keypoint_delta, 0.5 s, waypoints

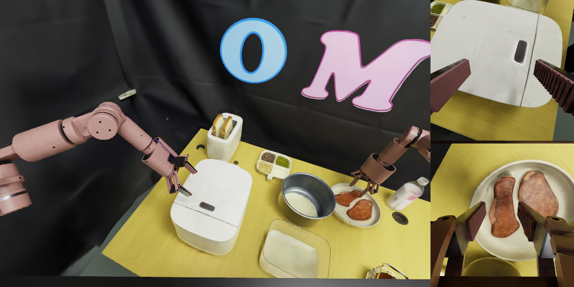R 619 769 485, 0 100 2, 33 2 -94, 46. L -73 576 382, 57 82 -8, -13 0 -99, 80. Base. Camera 836, 0 71 70, 100 0 0

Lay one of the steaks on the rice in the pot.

R500516500500500496499500505 L500501499501501498500500507 B500500500
